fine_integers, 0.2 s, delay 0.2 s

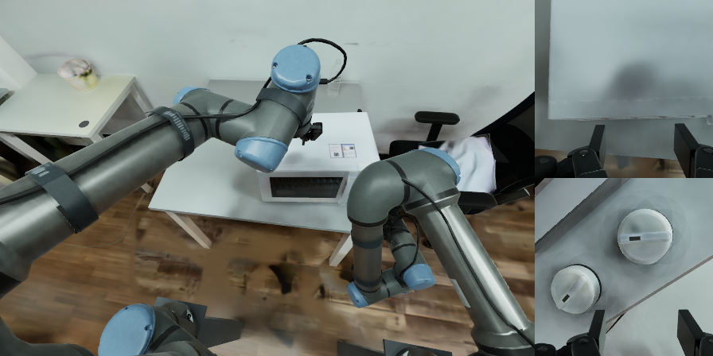R 530 -280 143, 96 24 -16, 27 -56 78, 52. L 509 37 436, 37 3 -93, 10 -100 0, 50. Camera 68 3 919, 53 15 -83, 16 -98 -8
52997,-27976,14288,17673,11631,16967,5165,50888,3697,43636,-30655,-1474,-5969,4986

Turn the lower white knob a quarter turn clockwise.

51623,-24591,12154,13544,12597,14555,5212,50888,3697,43636,-30650,-1471,-5950,5017
